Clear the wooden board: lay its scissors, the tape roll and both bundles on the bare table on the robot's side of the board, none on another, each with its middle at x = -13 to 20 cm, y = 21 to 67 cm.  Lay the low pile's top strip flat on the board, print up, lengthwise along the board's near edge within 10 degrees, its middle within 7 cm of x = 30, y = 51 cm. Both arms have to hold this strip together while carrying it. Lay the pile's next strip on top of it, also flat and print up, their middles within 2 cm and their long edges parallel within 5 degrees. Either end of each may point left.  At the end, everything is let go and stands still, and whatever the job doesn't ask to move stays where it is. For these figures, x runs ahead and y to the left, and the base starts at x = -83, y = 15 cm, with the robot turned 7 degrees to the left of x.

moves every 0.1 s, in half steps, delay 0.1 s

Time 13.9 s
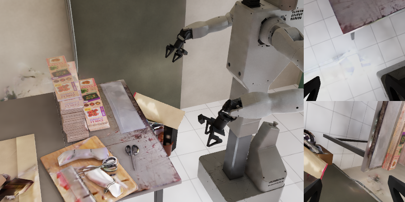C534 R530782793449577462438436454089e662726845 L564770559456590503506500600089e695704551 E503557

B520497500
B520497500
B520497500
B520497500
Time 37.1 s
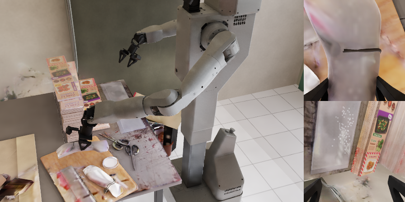C534 R449782775449577462438436454089e581726826 L403808590468595495485500599057e521723567 E503557

L497490501
L498492499
L496492499
L498494499
L498494499
L498494499
L498496499
L498496499
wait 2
L522498500500508500490
L543498500500516500490
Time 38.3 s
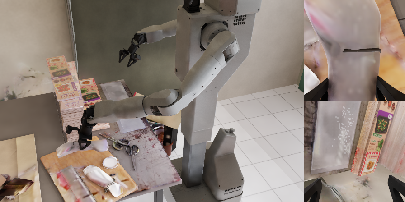C534 R449782775449577462438436454089e581726826 L404807591468594496486500599057e523722564 E503557

L590498495500532500490
L624500485498542499490
L649498484498550499490e612462398
L662496483498554499490e621460402
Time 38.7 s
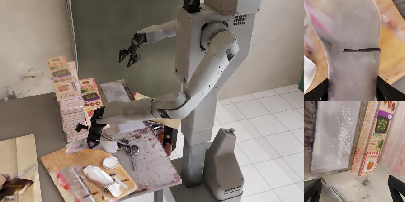C534 R449782775449577462438436454089e581726826 L421808592468595504510500599057e534719553 E503557

L670494488500558500490e627460409
L678494491501560498490e634460418
L687494491501562498490e640460425
L691496490499564497490e643462432
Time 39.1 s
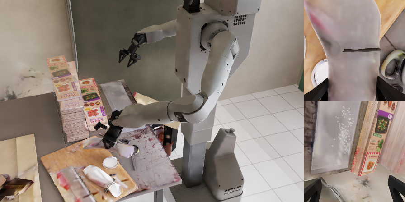C534 R449782775449577462438436454089e581726826 L446807592471595514541500591057e553714541 E503557

L696498490500564500490e648462443
L701502494501564498490e649464452
L702504497501564498490e647464460
L704506497500564496490e646464470
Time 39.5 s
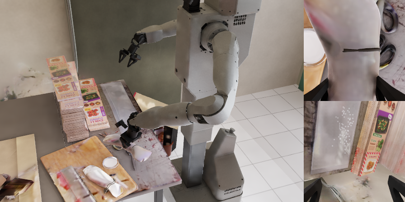C534 R449782775449577462438436454089e581726826 L473806591476594523571501571057e573708533 E503557

L700504496500564496490e643464477
L693502497501562496490e639464487
L669514497501552496490e617472493
L645526498501542496490e595480499
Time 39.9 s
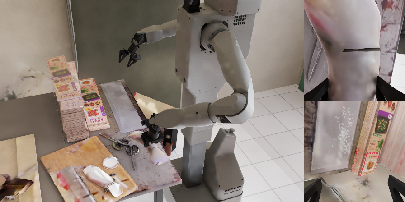C534 R449782775449577462438436454089e581726826 L503806590486595529592502538057e593704530 E503557

L588554501501522496490
L539574505501506496490
L510568513
L501556513e493544512
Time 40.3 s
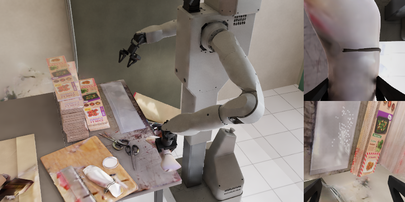C534 R449782775449577462438436454089e580726826 L515818589491595530595500531057e601705531 E503557

L506546511e503540514
L513550510e505540515
L528552511502500494490e506532511
L529538514502500494490
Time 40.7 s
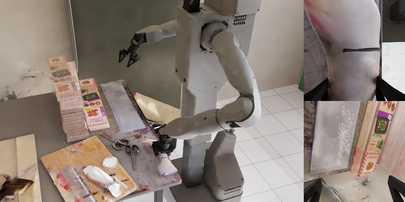C534 R449782775449577462438436454089e580726826 L512824588489595529595502530057e599711532 E503557

L520516515
L511506509
L510504508503502499523
L510504508503502499523
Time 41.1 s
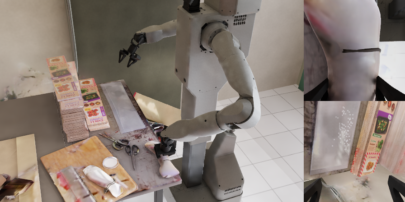C534 R449782775449577462438436454089e580726826 L514826589490595529595501530058e600712533 E503557

L510504508503500499521
L510504506
L509504506
L507502503
